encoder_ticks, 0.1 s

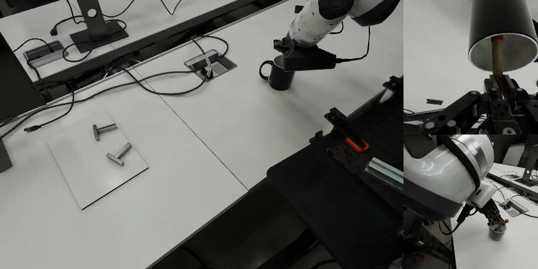R joints -40 47 26 -128 -146 140 146, 535 -114 129, 55 -33 -77, 50 87 -2, 11. Camera 19 502 634, 56 -30 -78, -51 -86 -4
1587,2580,2349,587,390,3641,3704,11

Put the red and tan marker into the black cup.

1576,2598,2357,598,379,3637,3707,0
